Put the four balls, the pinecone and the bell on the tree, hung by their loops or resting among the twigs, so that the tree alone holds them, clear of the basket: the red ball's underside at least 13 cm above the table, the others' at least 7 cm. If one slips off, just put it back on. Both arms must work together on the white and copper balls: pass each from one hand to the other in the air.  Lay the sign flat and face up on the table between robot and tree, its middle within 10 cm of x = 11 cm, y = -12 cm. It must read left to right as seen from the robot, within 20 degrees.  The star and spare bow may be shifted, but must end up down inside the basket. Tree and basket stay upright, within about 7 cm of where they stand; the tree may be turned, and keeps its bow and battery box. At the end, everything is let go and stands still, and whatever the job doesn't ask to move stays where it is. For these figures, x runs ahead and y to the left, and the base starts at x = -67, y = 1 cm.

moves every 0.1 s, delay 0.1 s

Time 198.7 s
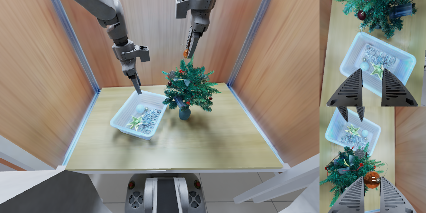C545 R534567407495598520495480598044e581495319 L471608390513599511512509401059e435479313 E500545

R511498501499498497490 L500528506503509507500
R512498499 L497532510505511509500
R514499499e502488495 L499527506504509507500
R513499498e501485494 L500527506504510507500
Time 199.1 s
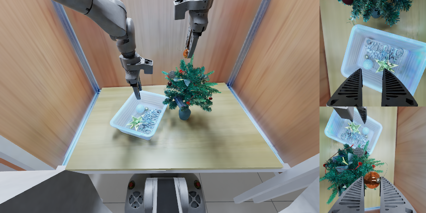C545 R534568407497598519492481598044e578494319 L470619394503599516497516401059e441484317 E500545

R510492501 L497532510505512509500
R511494501 L500528506504509507500
R510498500 L500524505503508506500
R506499500 L498522506504508506500
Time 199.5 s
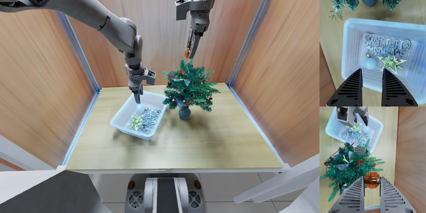C545 R536567408498598519491481598044e578491318 L468630397495597522482521404059e447490319 E500545

R503500499e497488495 L499521506503507506500
Re496488495 L500517504502506505500
R498495502 L499514504502505504500
L499511503502504503500
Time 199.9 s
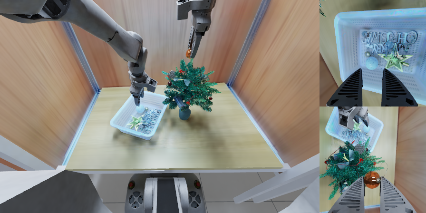C545 R537567407498598519491481598044e577489317 L467638399490596527471523407059e451494321 E500545

R502502500 L500509503502503502500
R502502500 L500507503
Re496491497 L499506502501502502500
Re495490496 L499505503
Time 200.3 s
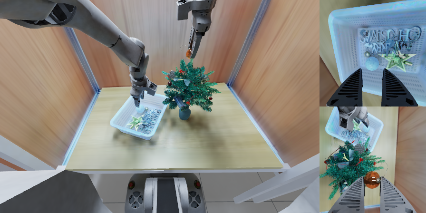C545 R537568407498598518492482598044e577488317 L467641400488595529467524409059e453497322 E500545

R498496502 L500505502501502501500
L500505503501502501500
L501504501
L501502501
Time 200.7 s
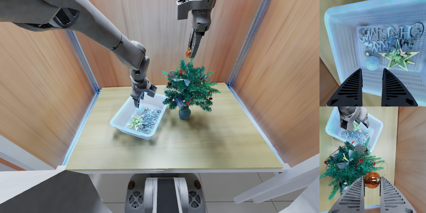C545 R537567407498598519492481598044e576486316 L466643401487594530465524410059e454498322 E500545

hold
hold
hold
hold
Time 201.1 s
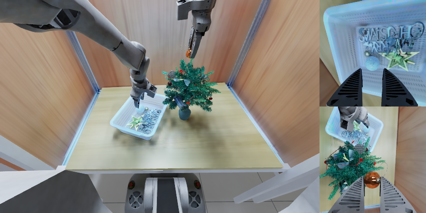C545 R537567407498598519492481598044e576486316 L466643401487594530464524410059e454499322 E500545

R500513500
R500523499
R502525496
R502523497
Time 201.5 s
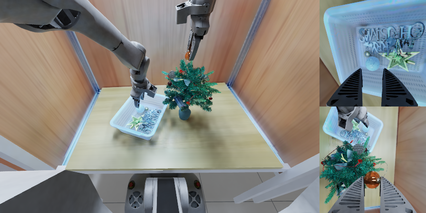C545 R536571408498598520491480598043e577487317 L466643401487594531464524410059e454499322 E500545

R502520498
R502518497
R502516497
R502513497e498499500
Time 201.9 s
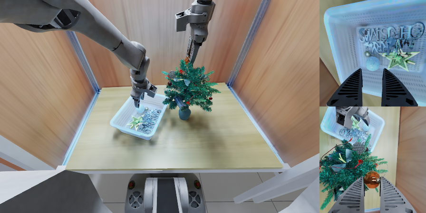C545 R536577408498598520491480598043e578488317 L466643401487594531464524410059e454499322 E500545

R502511498e497499500
R498505500
R498505499
R500507499
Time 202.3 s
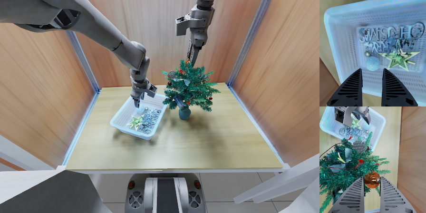C545 R537581408498598519492481598043e578488317 L466643401487594531464524410059e454499322 E500545

R500508498
R501508498
R501507497
R501505497
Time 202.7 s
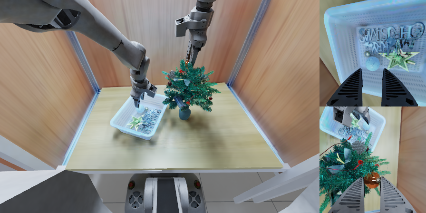C545 R537582408498598520491480598043e578489317 L466643401487594531464524410059e454499322 E500545

R501505498
R502504498
R502504498
R501503499
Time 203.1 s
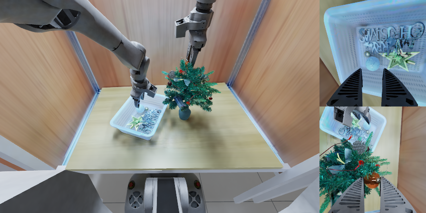C545 R537582408498598519491481598043e578489317 L466643401487594531464524410059e454499322 E500545

R501502499
hold
hold
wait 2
R500500500500500499514 L499515504500500501518
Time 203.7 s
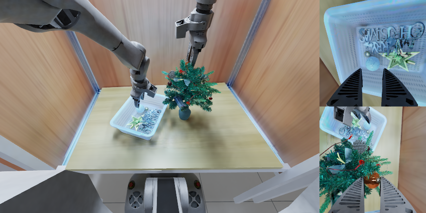C545 R537583407498598519492481598043e578489317 L466643401487594531464524410059e454500323 E500545

R500500500500500499509 L498529508500500501518
R499500500500500500506 L498528505500500501509
L498529505
L497533508
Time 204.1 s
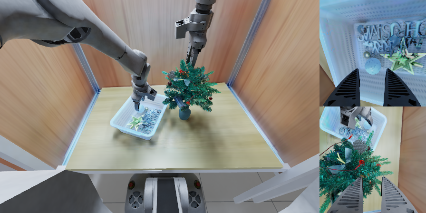C545 R537583407498598519492481598052e578489317 L465652405486594531464525410075e457507324 E500545

L497524503
R500488498 L498518500
R500478496 L498515503
R500476498 L498515501
